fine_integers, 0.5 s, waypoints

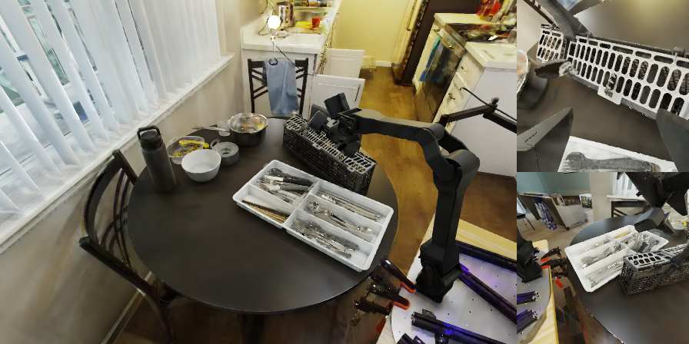R 467 -219 209, 52 -54 -66, -84 -22 -49, 64. Camera 124 561 733, 51 -58 -64, -76 -65 -2
46693,-21913,20920,20585,-19359,12799,6447

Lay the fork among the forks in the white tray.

47251,-22656,20394,18610,-20804,14205,6394
